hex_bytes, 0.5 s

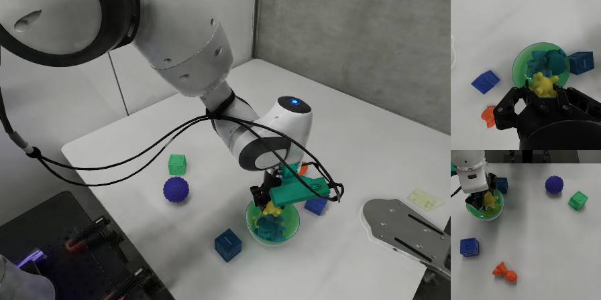R 132 628 434, -1 100 -2, -97 -2 -26, 55. Camera 722, 0 68 73, 100 0 0

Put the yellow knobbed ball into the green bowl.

7FB8007FF800800800D33
